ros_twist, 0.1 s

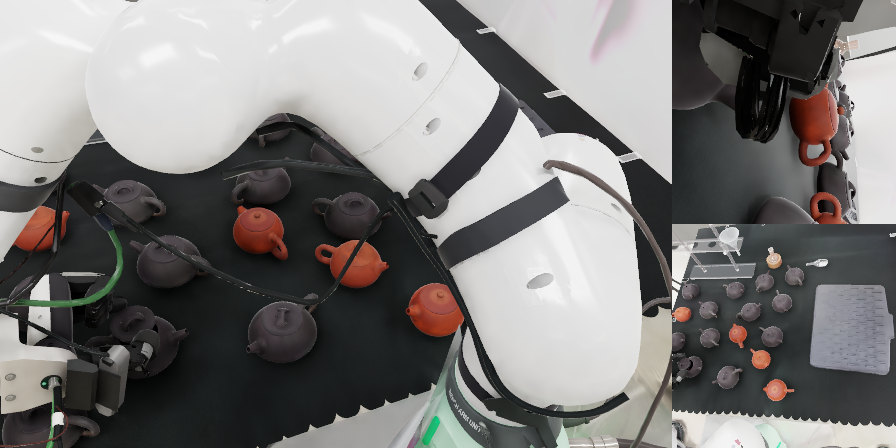R 279 369 73, 37 -78 -50, 91 42 2, 54, tips -13 -77 260, -14 2 267, -38 -48 187, -55 -49 184, -73 -50 175. Camera -247 307 724, 66 -27 -70, -35 -94 4

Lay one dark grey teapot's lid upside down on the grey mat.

twist: {linear: {x: -0.003, y: -0.005, z: -0.003}, angular: {x: 0.00, y: 0.00, z: 0.00}}
gripper: {position: 0.034}
thumb: {thumb_x: 0.000, thumb_y: 0.000, thumb_z: 0.000}
index: {index_x: 0.000, index_y: 0.000, index_z: 0.000}
middle: {middle_x: 0.000, middle_y: 0.000, middle_z: 0.000}
ring: {ring_x: 0.000, ring_y: 0.000, ring_z: 0.000}
little: {little_x: 0.000, little_y: 0.000, little_z: 0.000}
